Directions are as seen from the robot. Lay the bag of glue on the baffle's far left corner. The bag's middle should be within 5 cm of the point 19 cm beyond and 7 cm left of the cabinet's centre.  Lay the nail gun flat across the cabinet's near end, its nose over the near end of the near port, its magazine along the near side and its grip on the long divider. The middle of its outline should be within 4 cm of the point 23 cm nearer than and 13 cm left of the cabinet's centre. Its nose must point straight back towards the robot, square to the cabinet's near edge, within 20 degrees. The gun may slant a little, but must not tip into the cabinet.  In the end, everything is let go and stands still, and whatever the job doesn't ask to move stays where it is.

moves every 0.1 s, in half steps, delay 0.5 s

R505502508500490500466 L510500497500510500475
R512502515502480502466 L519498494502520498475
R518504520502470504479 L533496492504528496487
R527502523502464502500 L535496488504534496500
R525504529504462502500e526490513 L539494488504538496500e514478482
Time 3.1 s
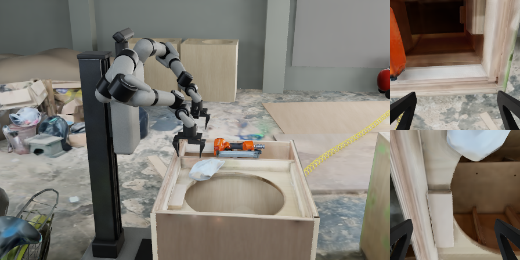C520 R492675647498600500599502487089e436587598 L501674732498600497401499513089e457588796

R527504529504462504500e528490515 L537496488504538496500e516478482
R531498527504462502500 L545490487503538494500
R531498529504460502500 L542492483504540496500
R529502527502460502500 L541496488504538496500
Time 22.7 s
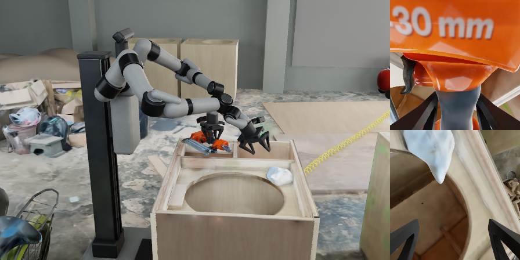C520 R567664633553585504570459441075e461605610 L518683704502599489585504552041e483606771

L465512474498538498490
L461526478498534500490e508468465
L460530486500524504490e508464463
L477524494500512504490
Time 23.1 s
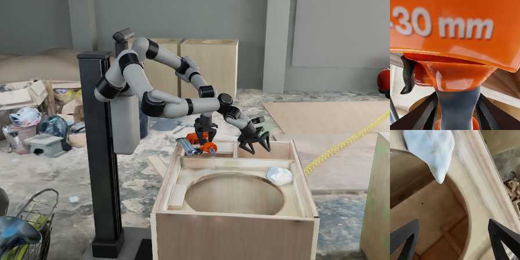C520 R567664633553585504570459441075e461605610 L509684699496599487596508526041e483601769

L499522492
L494530501e504492479
L487534505e503488475
L490524501
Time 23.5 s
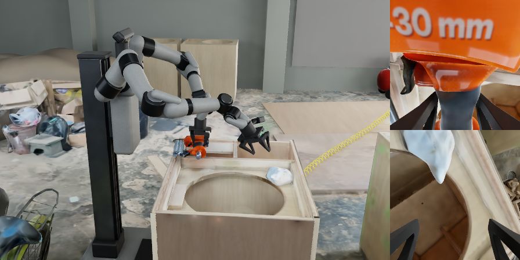C520 R567664633553585504570459441075e461605610 L502686694493599488600508502041e485595763

L499516492
L496518496e502488478
L492522503e501482474
L494518503502502500490
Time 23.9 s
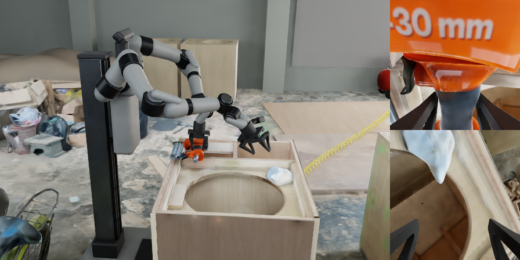C520 R567664633553585504570459441075e461605610 L501690694491599488600508499041e486592759

L502514500
L496514500
L494514505e501494490
L492514505e501494490
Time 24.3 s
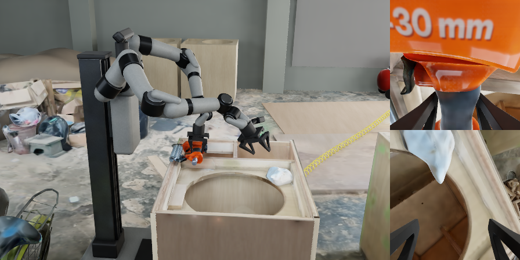C520 R567664633553585504570459441075e461605610 L500693693491599487600509498041e486590756

L494510505
L496508502
L496510504
L496510504
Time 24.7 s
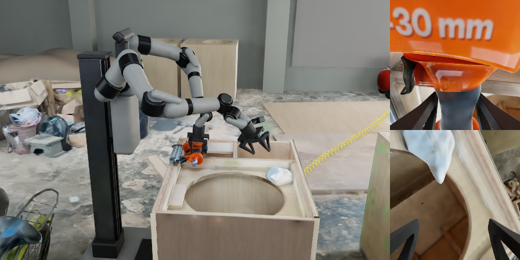C520 R567664633553585504570459441075e461605610 L500694692491599487600508497041e486588753

L494508503
L494508503
L494506505
L494506505
L496502502
L496502502
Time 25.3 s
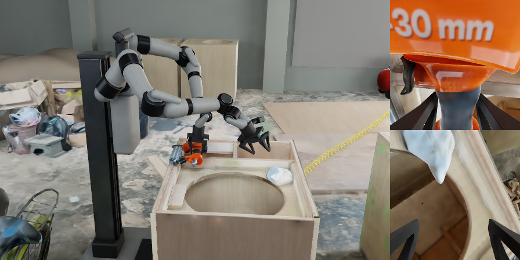C520 R567664633553585504570459441075e461605610 L500694692492599487600508497041e486587752

hold
L500502502500500500524
L500500500500500500524
L500500500500500500521
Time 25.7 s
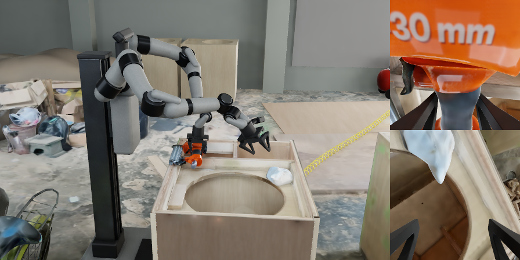C520 R567664633553585504570459441075e461605610 L500695693492599488600508497041e487588752

L500500500500502500505
hold
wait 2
L500472500
L500442500
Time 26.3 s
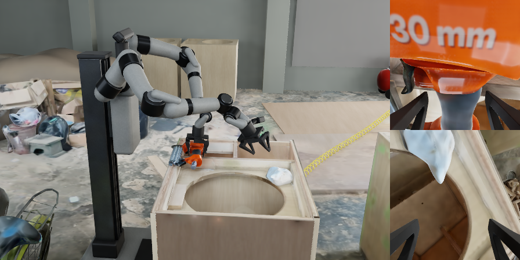C520 R567664633553585504570459441075e461605610 L500695693491599487600509497063e486587752

L503408512500492500500e475414509
L509390523502484498500e462402518
L514398535502482496500
L510414539502480498500
L505452528502486500500
L503482510
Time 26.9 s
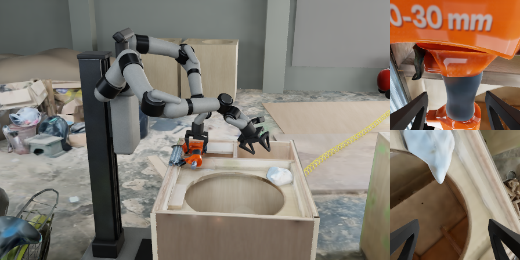C520 R567664633553585504570459441075e461605610 L499688692491599486600509497063e485582753

hold
L496500498
L496500498
L496500498
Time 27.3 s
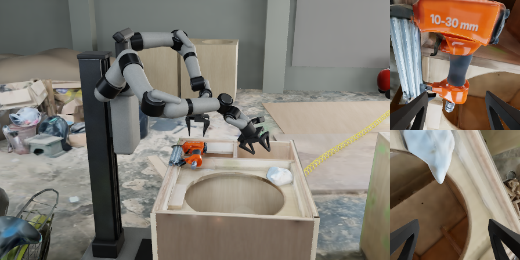C520 R567664633553585504570459441075e461605610 L501670698494599486599508510063e478568758

hold
hold
hold
hold
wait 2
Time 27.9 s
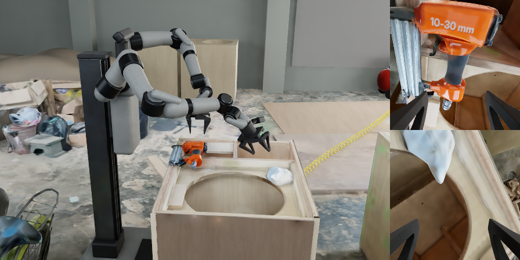C520 R567664633553585504570459441075e461605610 L501668699494599486599507511063e477566759

hold
hold
hold
hold
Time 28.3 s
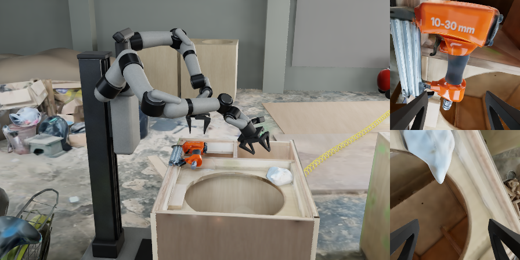C520 R567664633553585504570459441075e461605610 L501668699494599486599507511063e477567759

hold
hold
hold
hold
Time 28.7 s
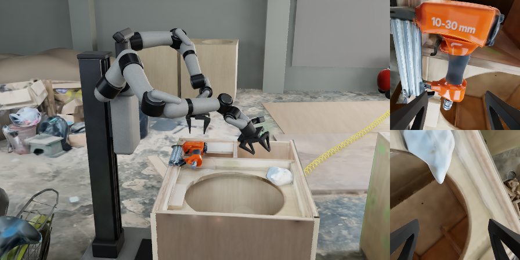C520 R567664633553585504570459441075e461605610 L501668699494599486599508511063e477567759

done
